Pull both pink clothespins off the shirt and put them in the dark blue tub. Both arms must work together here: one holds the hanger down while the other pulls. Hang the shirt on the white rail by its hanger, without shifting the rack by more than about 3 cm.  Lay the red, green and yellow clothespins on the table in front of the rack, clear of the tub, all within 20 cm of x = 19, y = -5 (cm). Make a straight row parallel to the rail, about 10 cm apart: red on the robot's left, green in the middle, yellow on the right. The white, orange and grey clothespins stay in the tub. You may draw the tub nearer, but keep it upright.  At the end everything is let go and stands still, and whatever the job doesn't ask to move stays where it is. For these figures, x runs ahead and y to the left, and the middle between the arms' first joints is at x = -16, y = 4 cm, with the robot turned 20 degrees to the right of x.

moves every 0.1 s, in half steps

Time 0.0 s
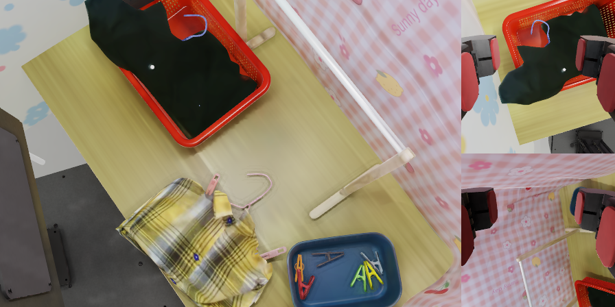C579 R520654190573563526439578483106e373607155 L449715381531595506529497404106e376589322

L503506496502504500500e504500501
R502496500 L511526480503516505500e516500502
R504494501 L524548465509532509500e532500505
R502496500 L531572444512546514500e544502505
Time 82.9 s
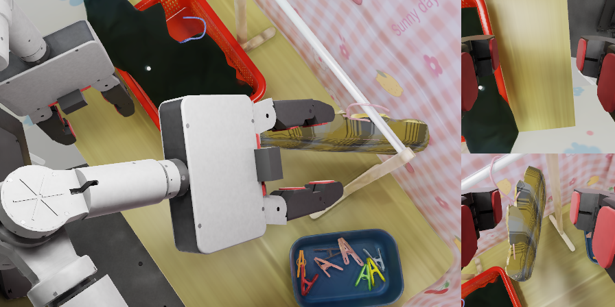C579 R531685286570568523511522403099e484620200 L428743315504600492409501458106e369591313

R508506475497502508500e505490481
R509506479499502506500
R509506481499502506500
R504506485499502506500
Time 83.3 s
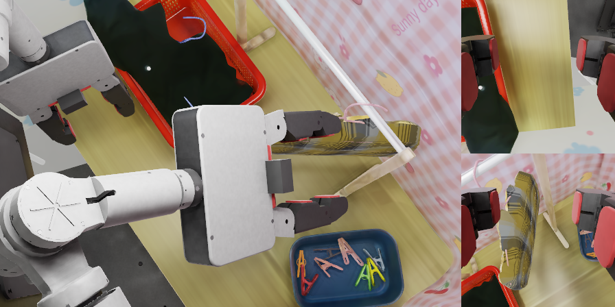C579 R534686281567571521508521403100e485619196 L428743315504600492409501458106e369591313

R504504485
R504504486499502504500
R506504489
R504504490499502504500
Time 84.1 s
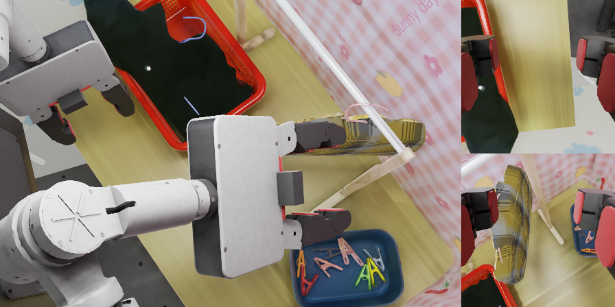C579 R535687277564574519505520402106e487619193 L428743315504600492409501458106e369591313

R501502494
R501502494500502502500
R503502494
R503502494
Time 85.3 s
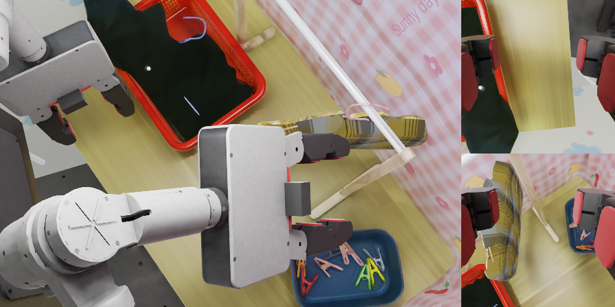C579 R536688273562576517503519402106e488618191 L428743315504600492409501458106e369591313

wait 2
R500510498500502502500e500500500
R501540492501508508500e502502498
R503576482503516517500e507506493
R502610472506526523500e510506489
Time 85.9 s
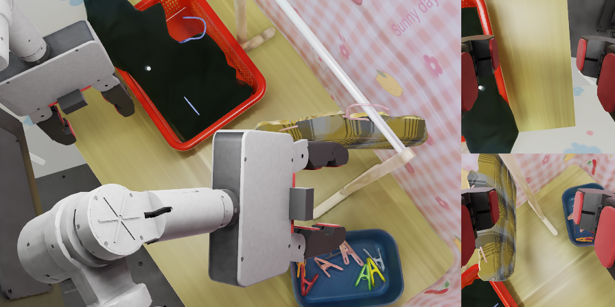C579 R537699271557581513493521402106e489619190 L428743315504600492409501458106e369591313

R500632462508534530500e510508489
R500646447509544532500e512508488
R499646441513554532500e512508486
R504642434515562531500e513506484
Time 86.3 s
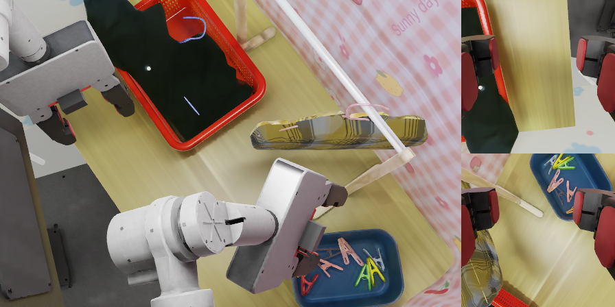C579 R538730259540592503454523414106e491620187 L428743315504600492409501458106e369591313

R511634429518568529500e513506482
R516616434521570523500e511504481
R530598436521572520500e509502483
R537576445520566513500e508502487
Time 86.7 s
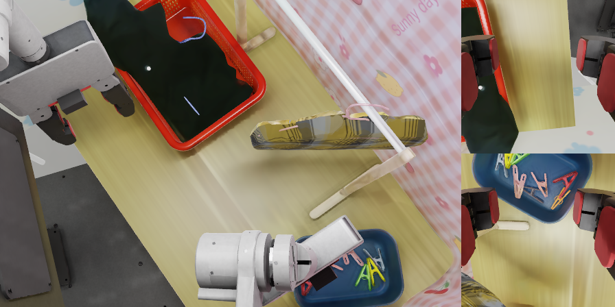C579 R542753245525597500415522452106e493621184 L428743315504600492409501458106e369591313

R546560451519562509500e508502489
R543542460515552506500e505502493
R537526469512538502500e503500494
R523516481508522501500e503498494
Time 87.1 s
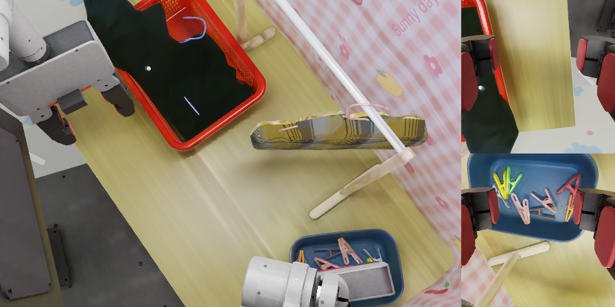C579 R551761237522598502404522485106e494621182 L428743315504600492409501458106e369591313

R509506495504508501500e500500498
hold
hold
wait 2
R504510503500502502500
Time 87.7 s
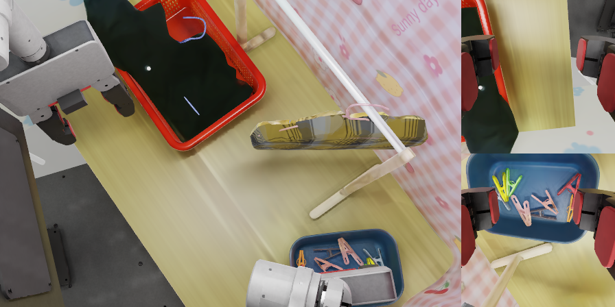C579 R551762237522598503403522488106e495622182 L428743315504600492409501458106e369591313

R507522505
R508528503499502504500
R505528505
R508528503499500504500
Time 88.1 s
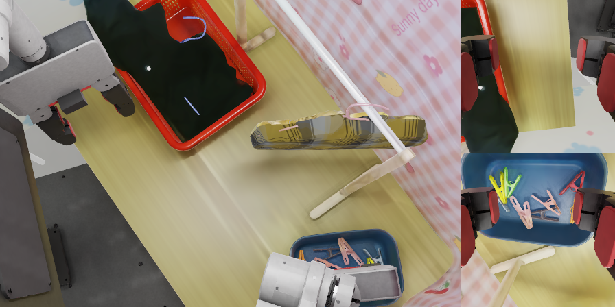C579 R553767237520598502403520489106e497627184 L428743315504600492409501458106e369591313

R507528505
R508528503499502504500
R506526503e514538504
R502526502499502504500e514536500
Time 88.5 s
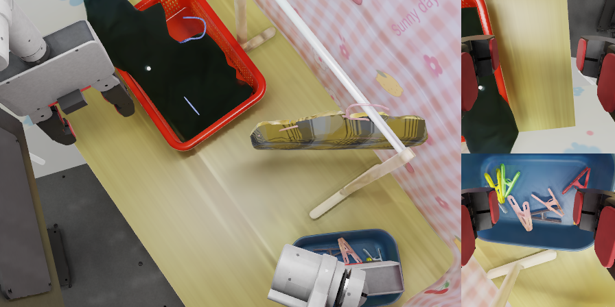C579 R555772239517598502402517490106e499634186 L428743315504600492409501458106e369591313

R499528504
R502528500500500502500
R500528502499500504500
R500530502
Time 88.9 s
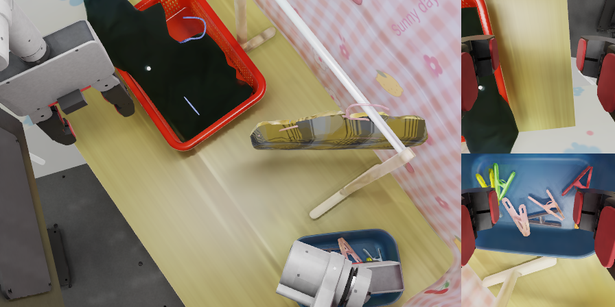C579 R555778239515599502402515491106e501639187 L428743315504600492409501458106e369591313

R498530502
R500526502500500502500
R492520499499498504500e507524497
R481516495499496506500e508516489
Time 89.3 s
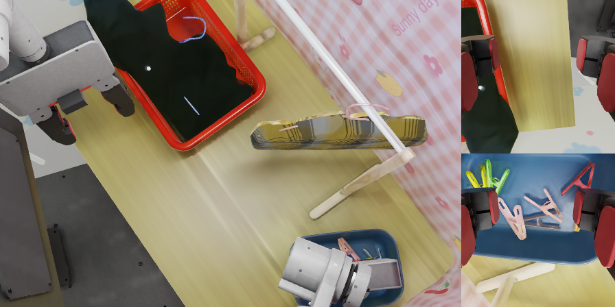C579 R554783239513599502401513489106e502644187 L428743315504600492409501458106e369591313

R475514494499496506500
R483510493
R483504493500496502500
R477502492499492504500
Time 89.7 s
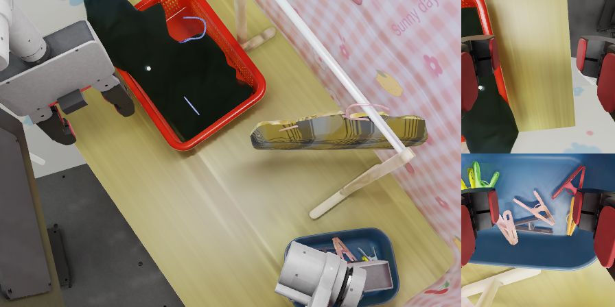C579 R549785238510600501401510486106e503644186 L428743315504600492409501458106e369591313

R475500490499492504500
R474500488499492504500
R475500490499492504500
R475500490499492504500
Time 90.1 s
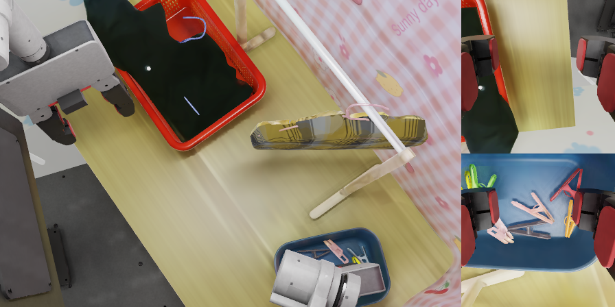C579 R544785235507600501402507480106e503642183 L428743315504600492409501458106e369591313

R475500490500490502500
R473500490500490502500
R473500490499490504500e504500485
R475500490497492504500e504502486
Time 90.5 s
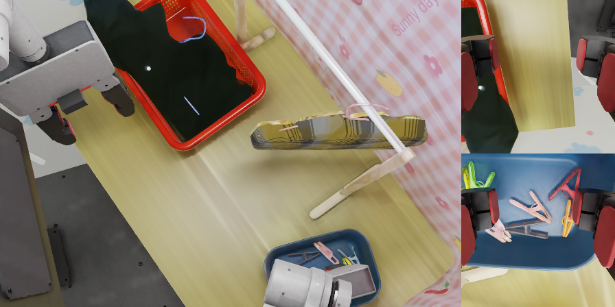C579 R539785233505600501404505474106e503641180 L428743315504600492409501458106e369591313

R475500490497492504500
R473500490499490504500
R474500488499490504500
R476500488499492504500
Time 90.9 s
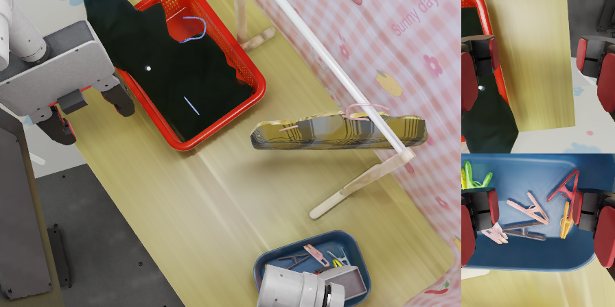C579 R533785231502600500405502468106e504640178 L428743315504600492409501458106e369591313

R479498491499492504500
R497496493500494502500
R512492498
R515492496500498502500
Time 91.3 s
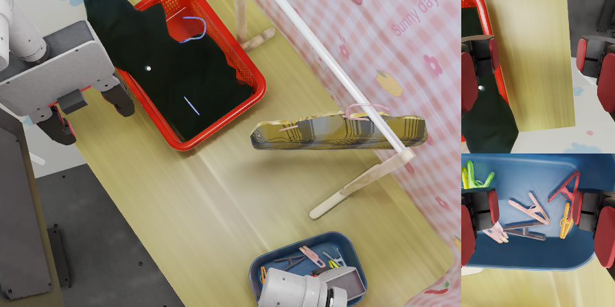C579 R533784230500600500407500463106e504640176 L428743315504600492409501458106e369591313

R517494497
R514494498500498500500
R510494498
R509494497500498502500
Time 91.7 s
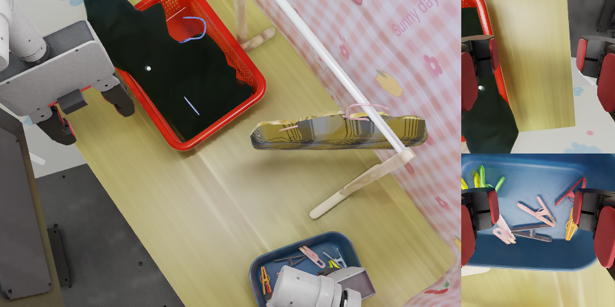C579 R536783229500600500407500462106e504640176 L428743315504600492409501458106e369591313

R508496499
R508498499
R508498499
R506498501
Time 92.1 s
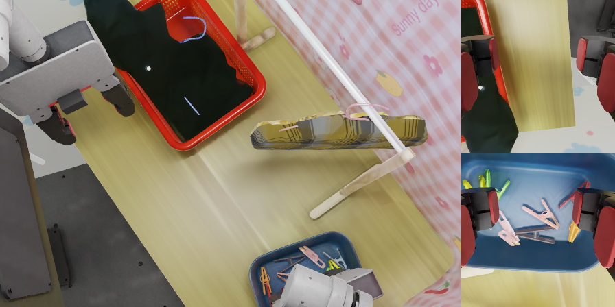C579 R538782229499600500407499462106e504642177 L428743315504600492409501458106e369591313

R506498501
R506498499
R506498499
R506498499
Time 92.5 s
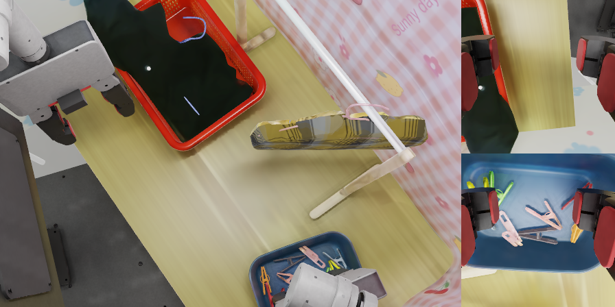C579 R539782229499600500407499462106e504642177 L428743315504600492409501458106e369591313

R506498501
R506498501
R506498499
R506498499
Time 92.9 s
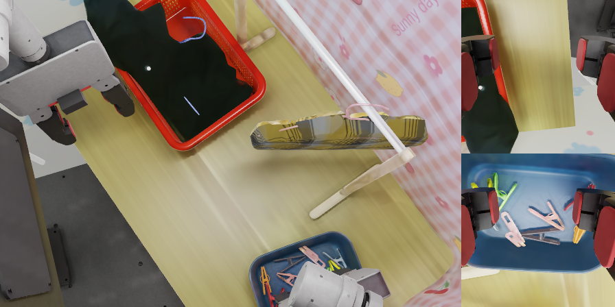C579 R541781229499600500407499462106e504643177 L428743315504600492409501458106e369591313

R506498501
R504498501
R504498501
hold
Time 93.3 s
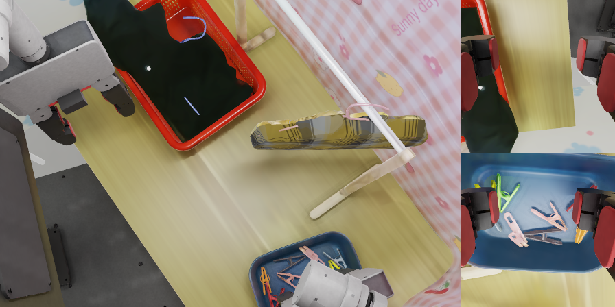C579 R542781229499600500407499462106e504643178 L428743315504600492409501458106e369591313

hold
hold
hold
R497508491500502502500
R494518485497504504500
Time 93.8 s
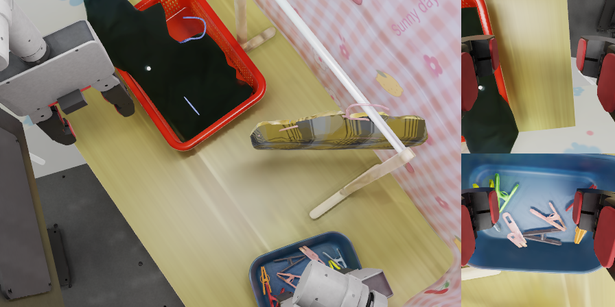C579 R541781229499600500407499462106e505643178 L428743315504600492409501458106e369591313

R493522483497506506500
R493522481497506506500
R494514487
R496512489500502502500
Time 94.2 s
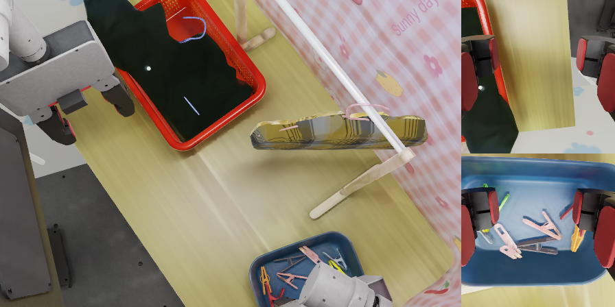C579 R540785225495600498406495466106e505647178 L428743315504600492409501458106e369591313

R496514487499504504500
R497518491
R498520498
R500516500
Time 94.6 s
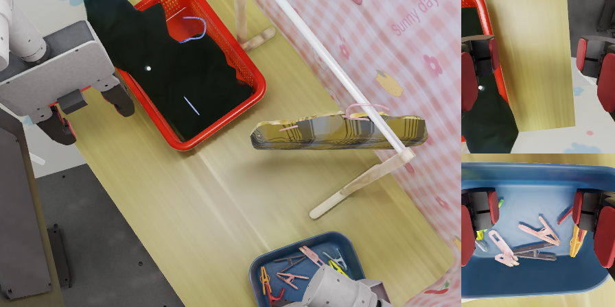C579 R539789224493600498406493468106e506649178 L428743315504600492409501458106e369591313

R500510500
R498504498
R494502497
R489502494
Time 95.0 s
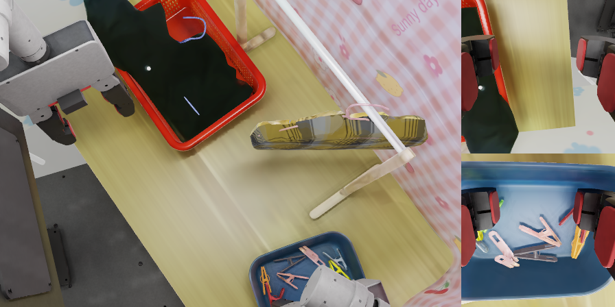C579 R539790224494600498406494468106e506649178 L428743315504600492409501458106e369591313

R485500492
R489500492500500500488
R495502495500500500489
R498498498
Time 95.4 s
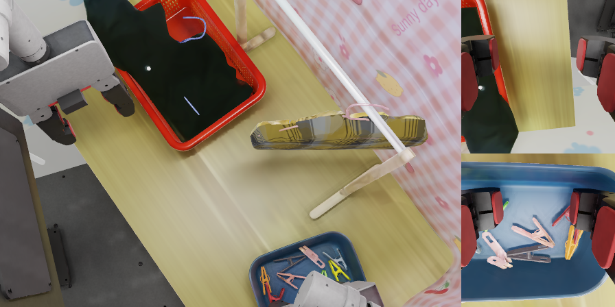C579 R537790223494600498406494467095e506648176 L428743315504600492409501458106e369591313

R500494498
R500484500
R500476500
R502480500
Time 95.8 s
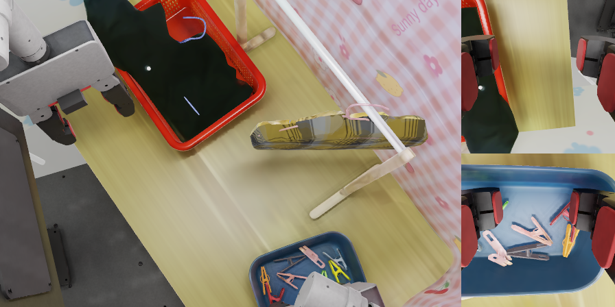C579 R536787222494600498406493467096e506646175 L428743315504600492409501458106e369591313

R509490506500500498509
R514494512500500498509
R514496512
R514496512500500498500
